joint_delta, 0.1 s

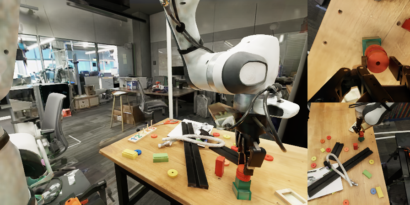R joints -9 20 -8 -129 4 149 31, 519 -161 95, 0 1 -100, 78 63 1, 35. Camera 78 -290 375, 63 75 -22, 76 -65 -3

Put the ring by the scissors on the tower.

R502495499496497499502471
